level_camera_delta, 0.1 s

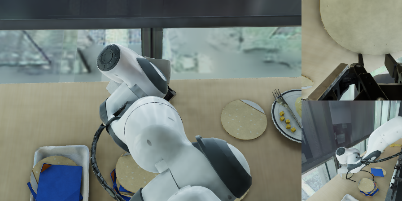R 48 1197 796, 42 85 31, -60 1 80, 40. Camera 1211, 0 85 53, 100 0 0

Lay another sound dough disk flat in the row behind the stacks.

R485490494500503502501
